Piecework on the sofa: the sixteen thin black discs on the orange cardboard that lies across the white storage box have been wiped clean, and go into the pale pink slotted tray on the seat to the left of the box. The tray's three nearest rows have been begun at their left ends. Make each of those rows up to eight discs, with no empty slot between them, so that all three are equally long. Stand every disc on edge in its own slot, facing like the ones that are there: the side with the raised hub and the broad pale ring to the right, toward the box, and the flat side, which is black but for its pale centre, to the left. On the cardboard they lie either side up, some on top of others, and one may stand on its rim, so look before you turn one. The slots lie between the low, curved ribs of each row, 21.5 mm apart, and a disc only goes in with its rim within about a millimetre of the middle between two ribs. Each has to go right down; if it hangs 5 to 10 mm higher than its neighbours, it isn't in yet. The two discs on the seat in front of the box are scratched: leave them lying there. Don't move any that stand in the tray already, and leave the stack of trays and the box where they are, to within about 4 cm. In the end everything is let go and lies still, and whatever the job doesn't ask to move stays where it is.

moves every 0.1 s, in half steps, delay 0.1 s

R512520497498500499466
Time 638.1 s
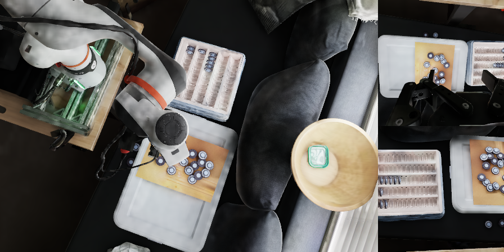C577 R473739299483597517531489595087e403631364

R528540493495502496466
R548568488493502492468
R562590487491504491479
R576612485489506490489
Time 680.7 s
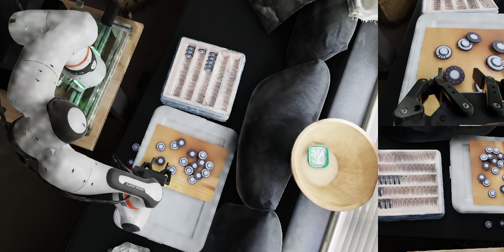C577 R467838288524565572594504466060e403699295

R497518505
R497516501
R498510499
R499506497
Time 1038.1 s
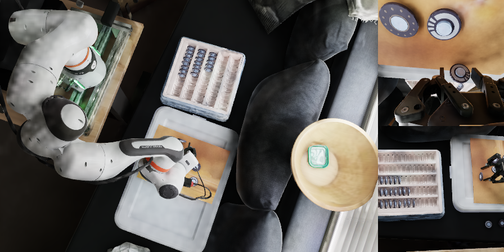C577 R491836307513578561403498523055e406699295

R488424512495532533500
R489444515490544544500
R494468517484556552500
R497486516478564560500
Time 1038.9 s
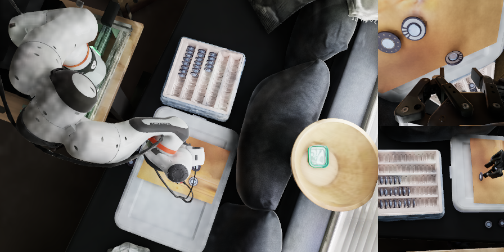C577 R492828309502590543436468570055e421678305

R491484500467576546477
R493484501466578544477
R494484504466578539480
R496484505465578536490
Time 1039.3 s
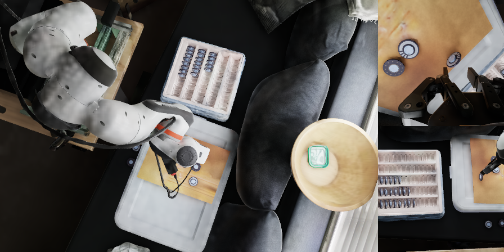C577 R493827308496596529468471590037e432671314

R496486505462580533500
R496488505461580530500
R495494506465572523500
R492500507469566518500
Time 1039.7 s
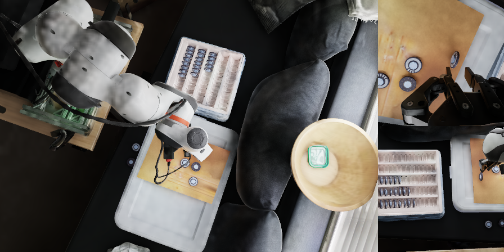C577 R494827308488598513506487599032e444666327

R488512507478550514500
R482522505486536511500
R480530504493522505500
R481540502499512502500
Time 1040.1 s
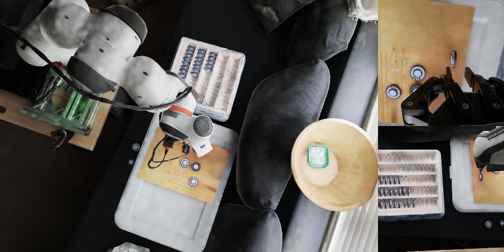C577 R494828309483598505527500596032e450666335

R483544503502508501500
R484544506502506501500
R488536506502506501500
R494528504502506501500
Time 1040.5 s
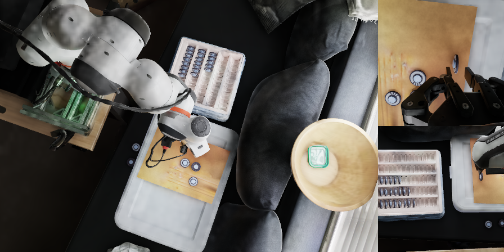C577 R492832309484599505529500596032e452668334

R495520502502506501500
R497514501501506503500
R498512499501506503500e510510503
R498512499501506503500
R497512501501506503500
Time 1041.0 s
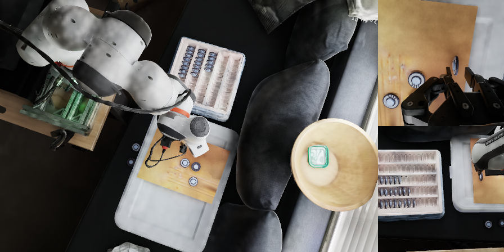C577 R492833309484599505529500596032e452669334

R497512501
R497510501
R500506500
hold
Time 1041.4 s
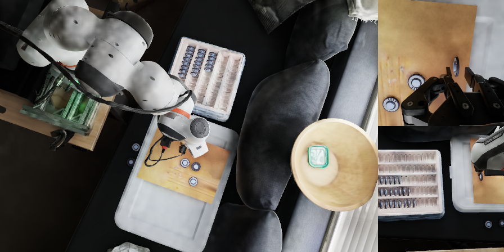C577 R491835309483598505532500595032e453670334

hold
hold
R497498501
R496498500
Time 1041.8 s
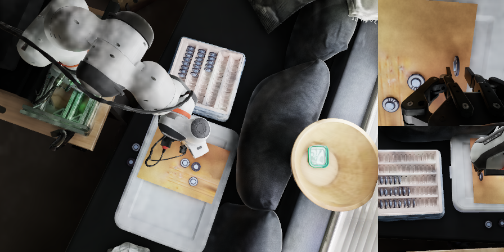C577 R492835309483598505532500595032e454671334

R497498501
hold
hold
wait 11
R500498500500500500468
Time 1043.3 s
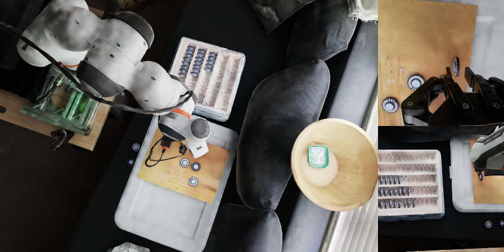C577 R491835309483598506531500595032e454671334

R500498500500500500468
R500498500500500500470
R499498502500500500481
R499498502500500500491
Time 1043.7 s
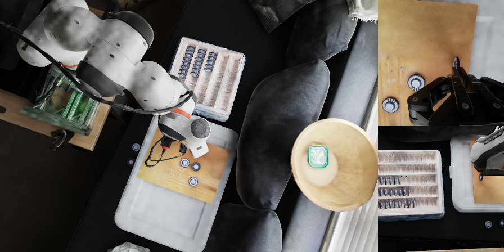C577 R492835309483598505531500595008e454671334

R499498502500500500494
R499498502500500500494
R499498502500500500494
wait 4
R497486501
R497472501
R498448504
R498430508
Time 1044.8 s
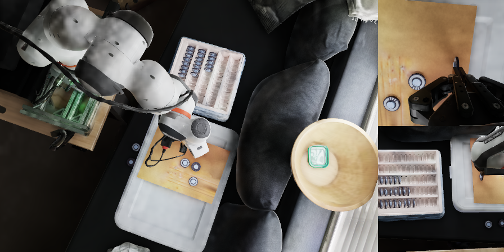C577 R492832309482598505531501595006e452668335

R501430534500500496494
R503434559
R505464600499500493495
R510488631498500490495
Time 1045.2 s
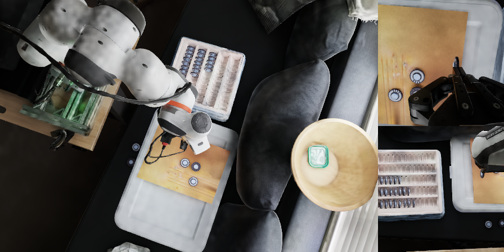C577 R493824313484599505530500595006e450662339

R517516659495502487495
R519532673496504485495
R519540678494506484495
R522542672494506484495
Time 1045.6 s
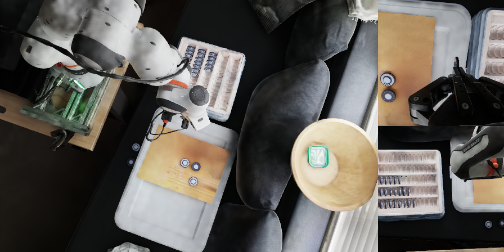C577 R495825340489599503528500596006e454660351

R523546664494506484495
R524550658494506484495
R527554644495506487495
R529556634495506487495
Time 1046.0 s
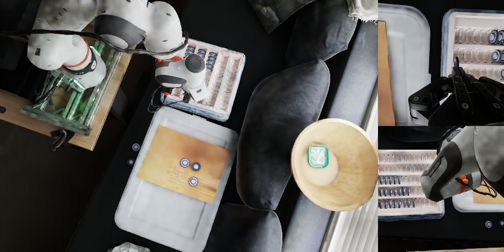C577 R498829363495600502528500596006e459662364

R533558616496506489495
R540562601497506492495
R544564579498506495495
R543566563498506495495
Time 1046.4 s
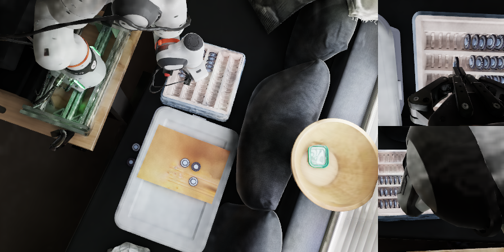C577 R500835383497600501528500596006e464667379

R537568542498506495495
R531568528500506496495
R523562511500506496495
R519556502500506496495
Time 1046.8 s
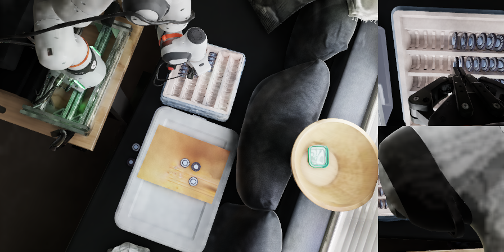C577 R503841391498600500528500596006e467673385

R516544499500506496495
R516534499500506496495
R515526501500506496495
R515522501500506496495
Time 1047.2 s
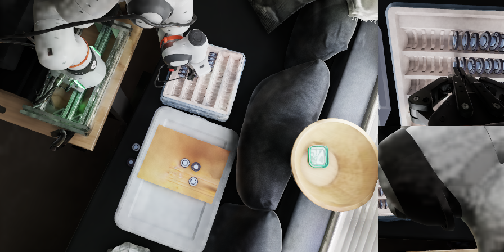C577 R503845391497600500528501596006e469677385

R514520502500506496495
R513520502500506496495
R511518501
R506514501
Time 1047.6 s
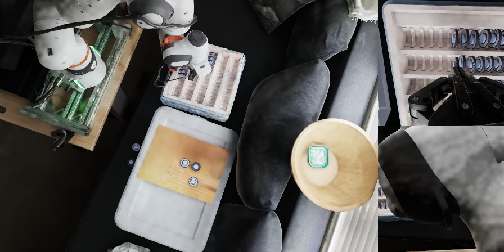C577 R505846391499600500530500595006e470679385

R504508500
hold
hold
R500496500
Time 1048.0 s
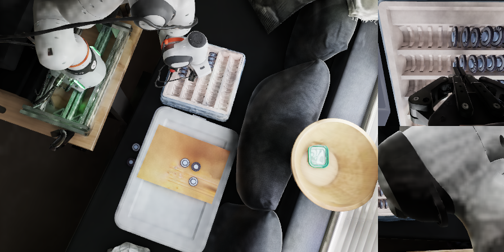C577 R505848391500600500531500595006e471680386

R498496499
R498496499
R498496499
R497496501
R497496501
R497496501
R498496499
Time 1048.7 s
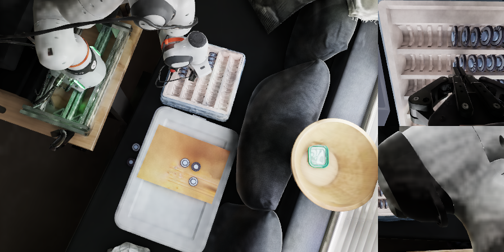C577 R505848391500600500531500595006e470680386

R498496499
R498496499
R498496499
R498496499
R498496499
R496496498
R496496500
R496498500
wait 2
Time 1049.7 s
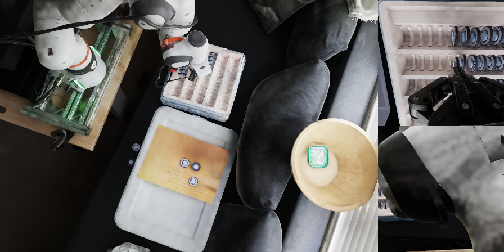C577 R505847391500600500531500595006e470680386

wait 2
R500506500
R501510498
R501510498
R501510498
R501510498
R501510498
R501510498
R501510498
R503510499
R504508500
R506506501
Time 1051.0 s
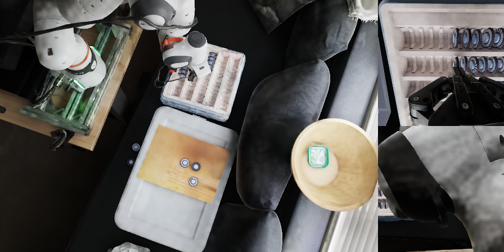C577 R504848390499600500531501595006e471680386

R506504501
R504502500
hold
hold
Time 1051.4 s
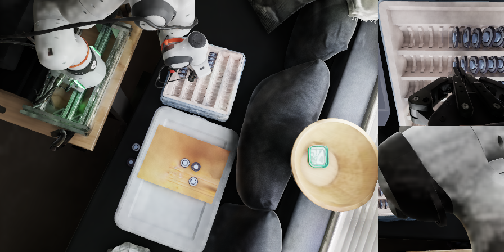C577 R505849390499600500531500595006e471681386

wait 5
R499502502
R499506502
R501510503
R501512503
R504512502
R504514502
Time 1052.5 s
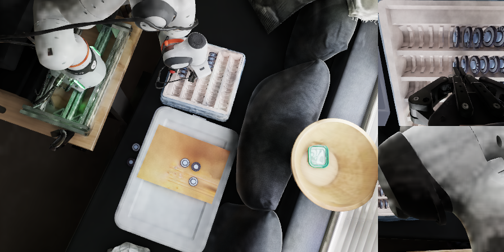C577 R505850390499600500531500595006e471682386

R504514502
R504514502499500502495
R504514502
R504514502
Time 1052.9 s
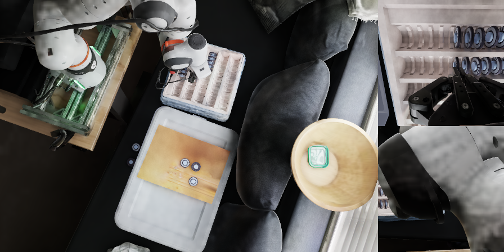C577 R505851390499600500531500595006e472684386

R504516502
R502518501
R502514501
R502510501
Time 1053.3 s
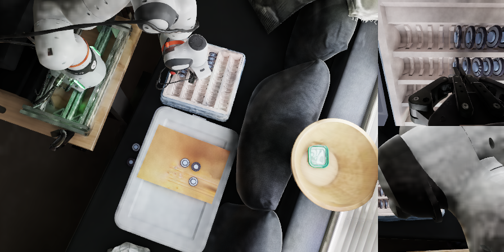C577 R505853390499600500531501595006e472685386

R504506502
R504504502
R504504502
R504504502
R504504502
R504504502
R504504502499500502514
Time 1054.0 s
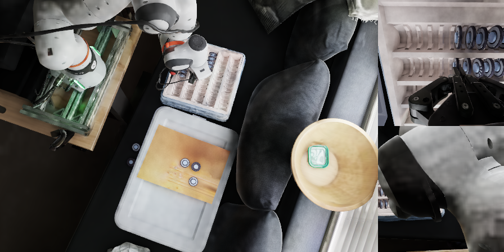C577 R505854390499600500531501595006e473686386

R504504502499500502506
R504504502499500502505
hold
R496500500
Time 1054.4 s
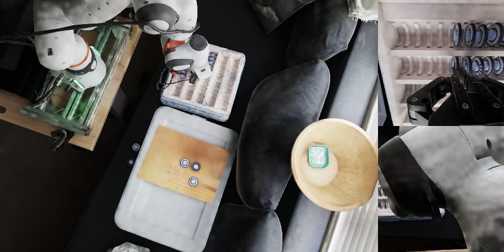C577 R506854390499600500531501595011e473687386

R493498501
R493498501
R493498501
R493496501
R493496501
R493496501
R493488501
R493480501
R492462498
R494444495499498502500
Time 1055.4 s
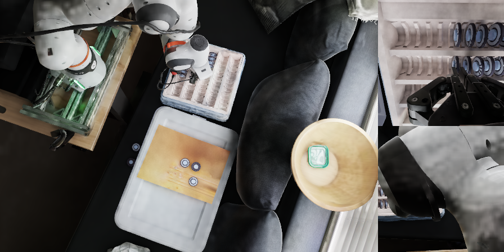C577 R506855391498600499531501595011e472686386

R493424468494488504500
R493408441490478506500
R491404394481458511500
R489406360477446516500
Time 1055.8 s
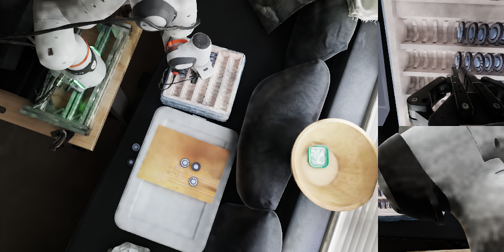C577 R507847385495600495523506597011e470680385

R487414328472432522540
R486422311470426526540
R485428309470424530540
R487434314473424534530
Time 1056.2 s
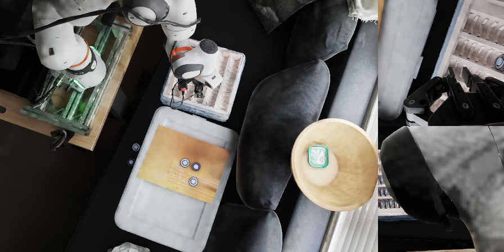C577 R506839360489597479493520598028e468674384

R492436321476426537520
R500438325477428540511
R502440324478430545500
R503442322479432548500
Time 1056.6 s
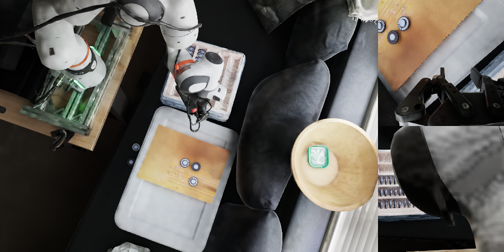C577 R505830332482590460454528584053e467672381

R505454323483434550500
R503468322484438552500
R503494326487444551500
R504514329487448551500
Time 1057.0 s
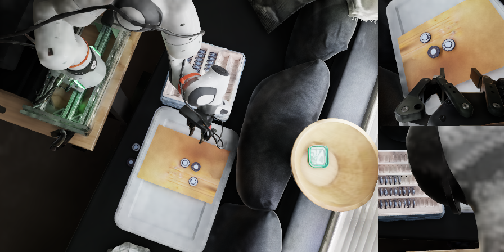C577 R505822305475579444424521562053e468674376

R505538341489452550500
R506554348490456548500
R508562373493466539500
R507562393494472531500
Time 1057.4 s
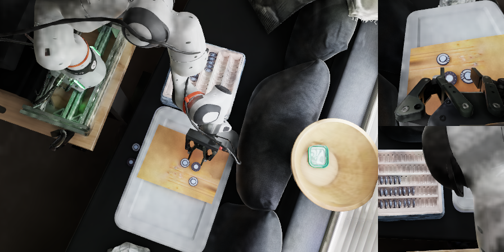C577 R504825280470567432409502541053e473685369

R506552427498480519500
R507540452499488511500
R507522477502492505500
R509510491502496501500
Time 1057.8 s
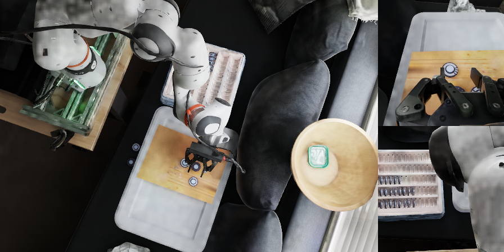C577 R504832272470563429407496536053e475695366

R504502495
R502500496
R500500496
R497500496
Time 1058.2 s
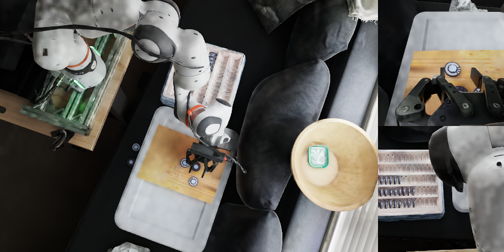C577 R505832272471563428406497535053e475696365

R497502496
R497502496
R497502496
hold
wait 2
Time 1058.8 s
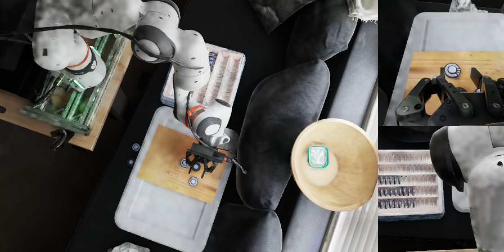C577 R504832271470563428406496535053e475696365

R503502504
R503502504
R503500504
hold
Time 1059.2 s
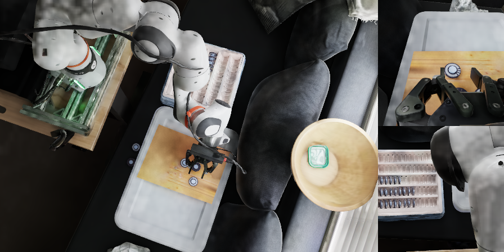C577 R504832271471563428406496534053e475696364

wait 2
R496508489503500499507
R492516479503500499507
R488530461502500501506
R487540449
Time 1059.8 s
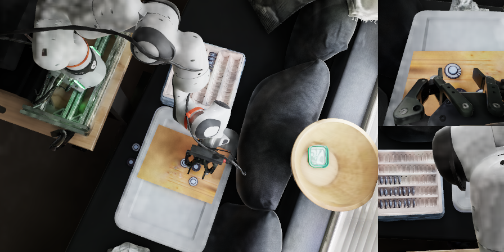C577 R504833270471564429406496534060e475697363

R490548451
R495554460
R500552476
R507548490
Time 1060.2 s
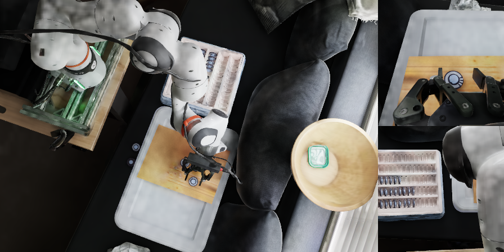C577 R501837263470565430407495535060e475700358

R510542498
R511536501
R507526499
R504516495
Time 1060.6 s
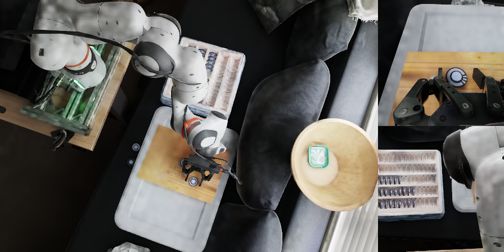C577 R501842263471565430406494534060e475704357

R503512495
R503510495
R502510496
R502510496
R501510498498502499460
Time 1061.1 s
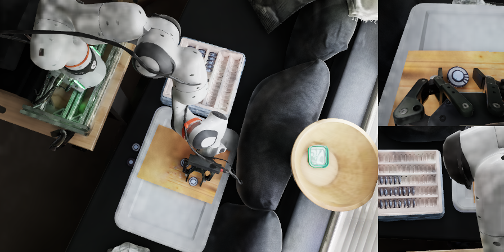C577 R502843263471565430406494533060e475705357

R499508497498502499460
R499504497498502499460
R494506499498504499460
R491506500500502500460
